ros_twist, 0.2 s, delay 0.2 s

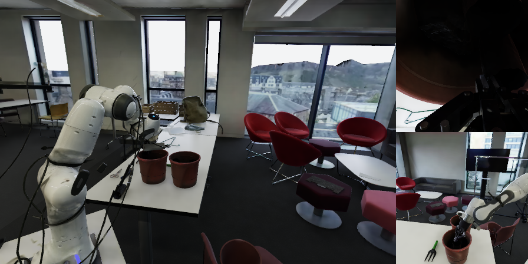R 500 505 205, 8 51 -85, -98 18 2, 4. Camera 38 -740 735, 56 78 -28, 82 -57 3

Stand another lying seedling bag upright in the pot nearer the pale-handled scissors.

twist: {linear: {x: -0.004, y: -0.003, z: -0.026}, angular: {x: -0.02, y: 0.00, z: 0.03}}
gripper: {position: 0.000}
